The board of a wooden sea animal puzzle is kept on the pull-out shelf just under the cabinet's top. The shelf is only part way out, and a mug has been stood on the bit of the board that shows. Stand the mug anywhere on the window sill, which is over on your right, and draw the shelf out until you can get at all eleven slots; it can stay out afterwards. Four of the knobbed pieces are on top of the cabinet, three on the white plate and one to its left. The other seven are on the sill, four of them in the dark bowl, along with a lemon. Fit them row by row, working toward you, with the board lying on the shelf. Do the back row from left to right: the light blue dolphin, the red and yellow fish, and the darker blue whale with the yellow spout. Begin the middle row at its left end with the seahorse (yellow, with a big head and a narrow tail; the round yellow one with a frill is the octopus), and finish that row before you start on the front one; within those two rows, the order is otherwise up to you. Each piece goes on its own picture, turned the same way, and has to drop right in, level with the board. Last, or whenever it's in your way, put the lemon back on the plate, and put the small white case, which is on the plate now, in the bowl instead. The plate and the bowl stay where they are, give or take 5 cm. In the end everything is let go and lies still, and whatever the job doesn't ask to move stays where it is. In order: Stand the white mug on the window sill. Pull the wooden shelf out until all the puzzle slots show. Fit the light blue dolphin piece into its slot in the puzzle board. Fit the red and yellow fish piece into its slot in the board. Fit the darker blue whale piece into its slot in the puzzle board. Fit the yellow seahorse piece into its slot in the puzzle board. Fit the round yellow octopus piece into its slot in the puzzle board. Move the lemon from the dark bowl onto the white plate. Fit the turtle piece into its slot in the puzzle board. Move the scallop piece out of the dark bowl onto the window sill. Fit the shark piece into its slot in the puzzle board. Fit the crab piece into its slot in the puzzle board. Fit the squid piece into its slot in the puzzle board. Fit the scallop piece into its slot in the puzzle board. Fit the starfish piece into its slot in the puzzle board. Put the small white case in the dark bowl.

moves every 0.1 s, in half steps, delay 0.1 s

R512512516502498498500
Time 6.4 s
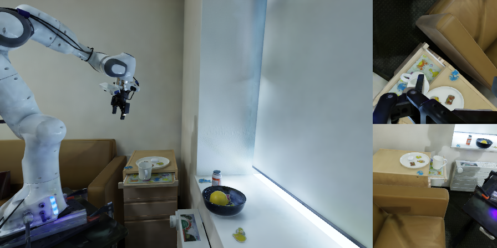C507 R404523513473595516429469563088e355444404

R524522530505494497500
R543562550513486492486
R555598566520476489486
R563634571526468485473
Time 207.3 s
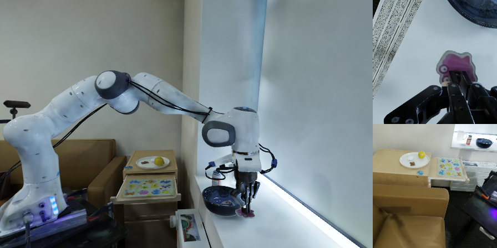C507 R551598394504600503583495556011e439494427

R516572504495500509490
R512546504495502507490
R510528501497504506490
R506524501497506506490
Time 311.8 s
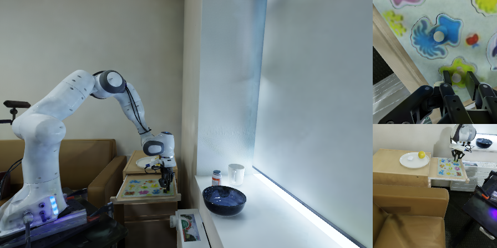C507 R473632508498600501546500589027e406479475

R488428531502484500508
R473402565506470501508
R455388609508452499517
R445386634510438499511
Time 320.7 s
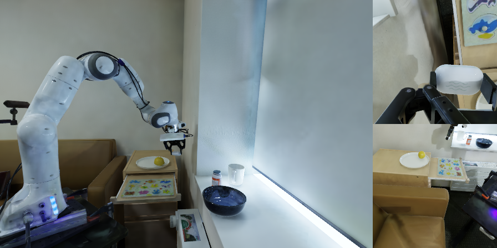C507 R489584536511596527401507515060e406462454

R555474348500492498490
R555474350500492500490
R555474352502492502490
R555474352502492502490
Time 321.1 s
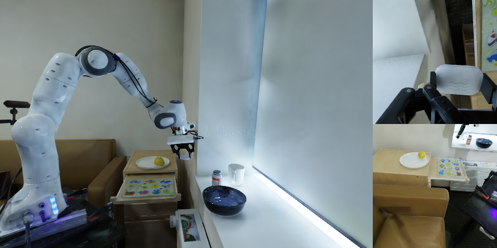C507 R503583508513595527402509515060e408459443

R557476354502492502490
R558480357502492502490
R562482359502492502490
R570490362502492502490
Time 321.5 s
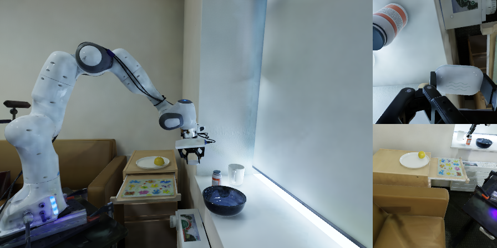C507 R513582486513595527402509515060e411459436

R575500363502492502490
R579518366502492502490
R583534368502492502490
R584556374502492502490
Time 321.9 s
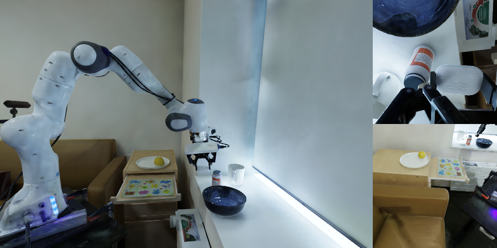C507 R524583462513596527402509515060e415461429

R583570380504492503490
R579576398504494503490
R573574411504494503490
R559564439504494503490
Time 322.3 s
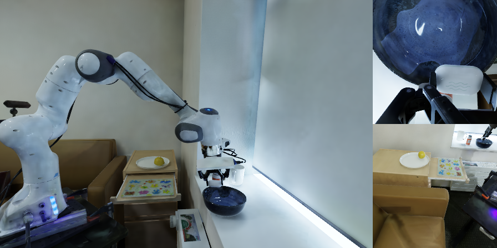C507 R534593442512596526401509515060e424470423

R548554460504492501490
R532542486504492501490
R520532501504494501490
R513526508504494501490
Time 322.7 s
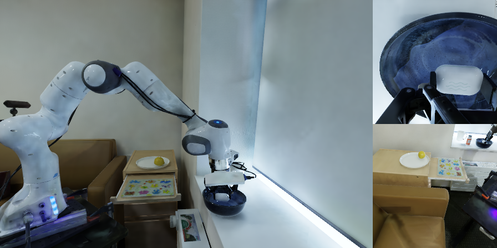C507 R539604434511596526401508514060e431479420

R511522510504494501490
R511518508504496499490
R511516508
R511514508
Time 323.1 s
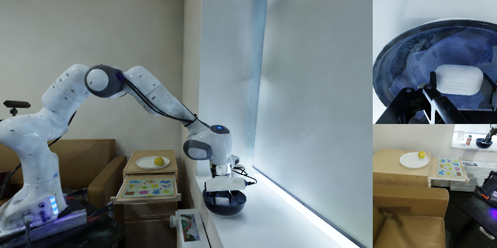C507 R539608434510596527401507514060e433481420

R513512508
R513508508503496496490
R513506508503496496490
R513504508503496496490
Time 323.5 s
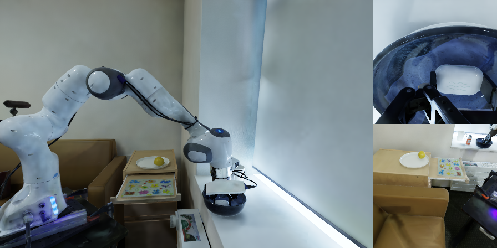C507 R539610434510596527401506514060e434483420

R513502508503496496490
R513500508503496496490
R513498508503496496490
R511498510503496496490
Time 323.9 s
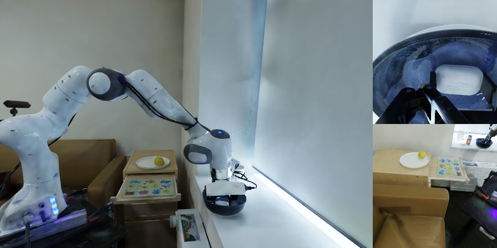C507 R539611434510596527401507514060e434484420

R511498510503496496490
R509498507
R508498503
R504498501
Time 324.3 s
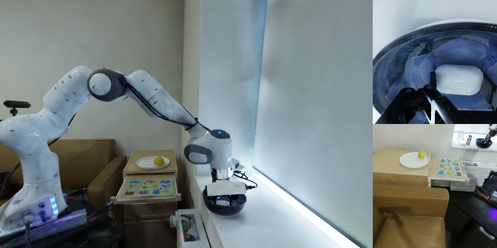C507 R541611435511595528401508512060e435484419

hold
hold
hold
hold
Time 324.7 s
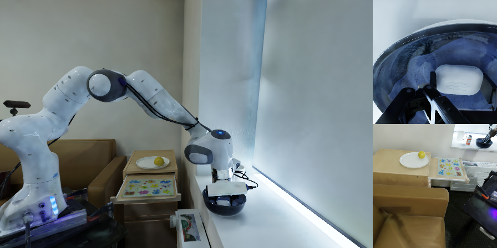C507 R541611435511595528401508512060e435484419

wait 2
R498500498500500502514
R498500498500500502514
R498500498500500502514
R498500498500500502508
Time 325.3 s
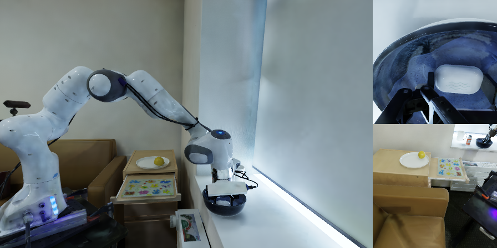C507 R541611435511595528401508512069e435484419

hold
hold
hold
hold
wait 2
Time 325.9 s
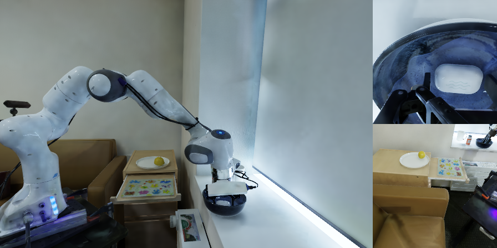C507 R541611435511595528401508512073e435484419

hold
R497484494
R495466489
R491434481
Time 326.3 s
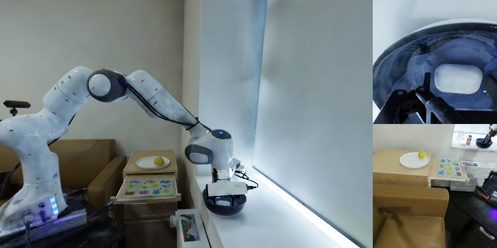C507 R541611435511595529401508512073e434484418

R486402472
R478378467500500500506
R470366466500500500506
R464376469498500500512
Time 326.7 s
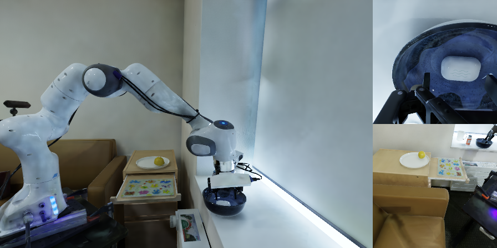C507 R543597430511595529401508512080e431478417

R459390472498500502506
R458416480498502502508
R462436485
R465462491
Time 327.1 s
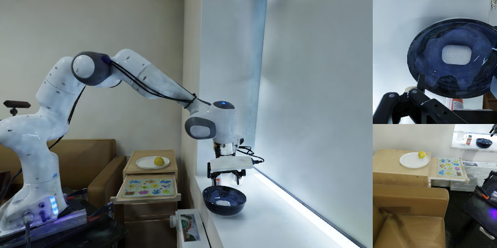C507 R541584427512595529401509511087e426471416

R468480498
R472492500
R476494501
R478494501
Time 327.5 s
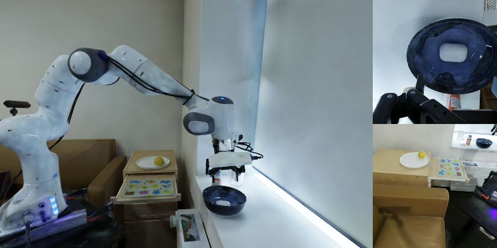C507 R540581426511595529401508511089e424469416

R480492501
R482492501
R488492500
R494494501
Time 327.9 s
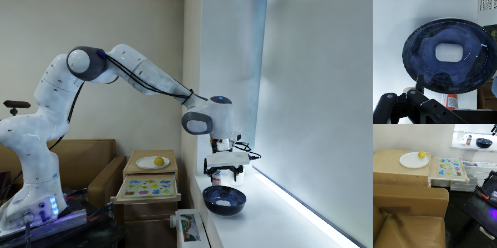C507 R537580426510595528401507512089e423468416

hold
R504502501
R506504501
R508504501
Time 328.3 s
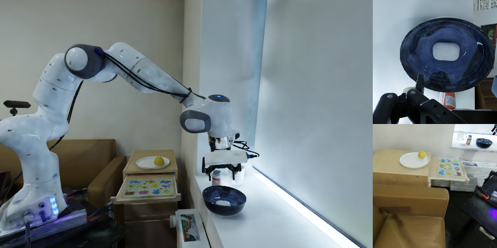C507 R536579426511595528401507512089e421466416

R506504501
R506504501
R504504499
R504504499
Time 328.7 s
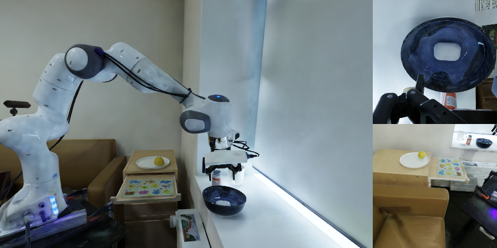C507 R537580426511595528401508512089e422467416

R504504499
R504504499
R504504499
R504504499
R504502501
R504500501
R504498501
R504498501
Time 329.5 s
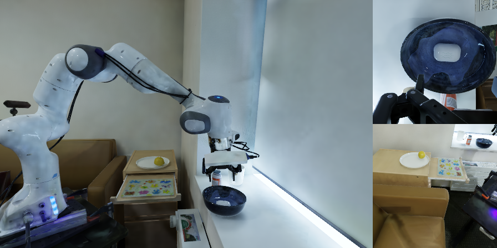C507 R537580426511595528401508512089e422467416

R504498501
R504498501
hold
hold
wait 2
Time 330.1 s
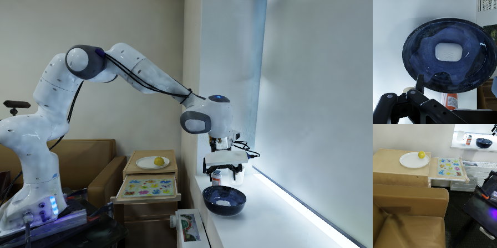C507 R538580426512595528401508512089e422467416

hold
hold
hold
hold
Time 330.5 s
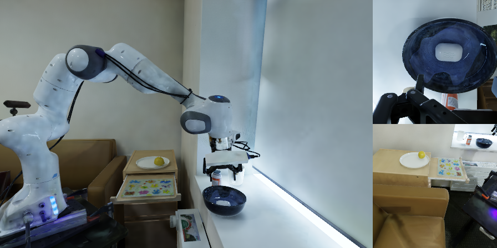C507 R538580426512595528401508512089e422467416

hold
hold
hold
hold
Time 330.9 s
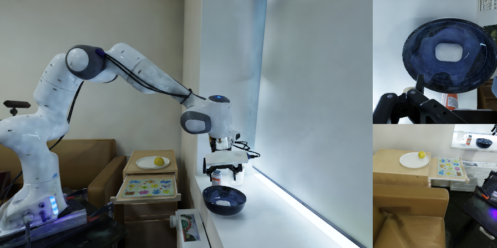C507 R538580426512595528401508512089e422467416

hold
hold
hold
hold
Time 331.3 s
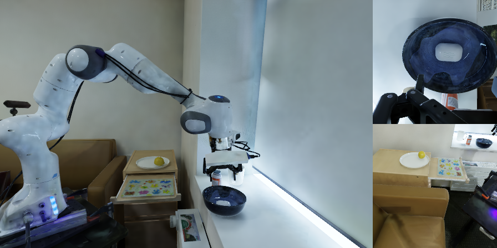C507 R538580426512595528401508512089e422467416

done
